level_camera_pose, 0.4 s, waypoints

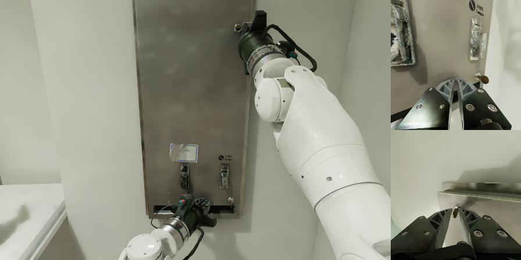R 117 -49 700, -14 -45 88, -2 89 46, 13. L 37 462 722, 52 1 85, 85 0 -52, 0. Camera 550, 0 30 96, 100 0 0
R529488425486455588498589546013 L509616430552501585585500448000

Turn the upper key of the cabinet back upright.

R529488425486454588517586548003 L507615431550500587587500450000
